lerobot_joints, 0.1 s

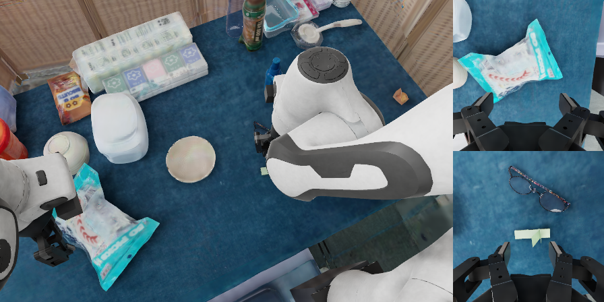R joints 23 -14 -22 -165 -9 154 -16, 356 -231 109, 3 2 -100, -34 -94 -3, 51. L joints -24 -30 20 -157 12 127 29, 358 217 225, -1 0 -100, -100 -1 1, 85. Camera 136 4 836, 35 -16 -92, -42 -91 0
{"right_j1.pos": 22.7, "right_j2.pos": -13.5, "right_j3.pos": -22.4, "right_j4.pos": -165.1, "right_j5.pos": -8.8, "right_j6.pos": 153.9, "right_j7.pos": -16.5, "right_grip.pos": 60, "left_j1.pos": -24.5, "left_j2.pos": -30.3, "left_j3.pos": 19.6, "left_j4.pos": -156.8, "left_j5.pos": 12.2, "left_j6.pos": 127.1, "left_j7.pos": 29.4, "left_grip.pos": 100}

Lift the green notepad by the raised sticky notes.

{"right_j1.pos": 20.8, "right_j2.pos": -14.7, "right_j3.pos": -23.2, "right_j4.pos": -165.5, "right_j5.pos": -11.5, "right_j6.pos": 151.6, "right_j7.pos": -18.7, "right_grip.pos": 60, "left_j1.pos": -24.5, "left_j2.pos": -30.3, "left_j3.pos": 19.6, "left_j4.pos": -156.8, "left_j5.pos": 12.2, "left_j6.pos": 127.1, "left_j7.pos": 29.4, "left_grip.pos": 100}
